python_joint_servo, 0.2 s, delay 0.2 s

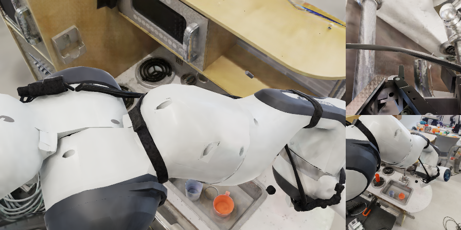R joints -27 72 -1 -61 64 120 -124, 747 -203 134, 43 63 -64, -83 56 0, 56. Camera 238 -348 898, 37 41 -83, 74 -67 0
arm.servo_j([-0.474, 1.259, -0.015, -1.071, 1.119, 2.096, -2.168])
arm.gripper.move(0.056)

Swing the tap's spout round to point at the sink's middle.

arm.servo_j([-0.476, 1.270, -0.011, -1.058, 1.118, 2.101, -2.167])
